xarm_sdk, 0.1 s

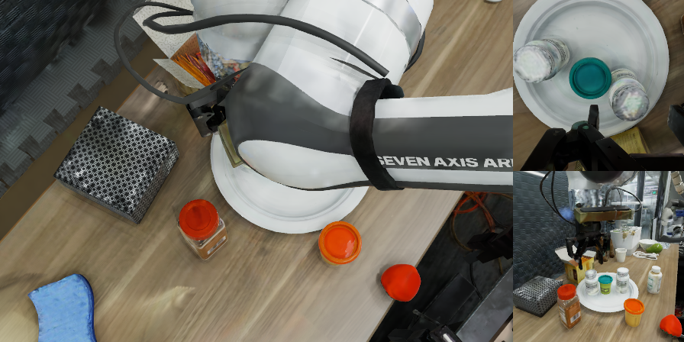R 562 165 113, -1 -1 -100, 34 94 -1, 65. Camera 361 354 736, 23 -23 -95, -69 -72 0
arm.set_servo_cartesian([561.9, 165.4, 112.8, -179.4, -0.7, 160.1])
arm.set_gripper_position(661)

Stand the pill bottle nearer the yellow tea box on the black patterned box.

arm.set_servo_cartesian([562.1, 166.1, 80.6, -179.8, -0.1, 160.0])
arm.set_gripper_position(668)
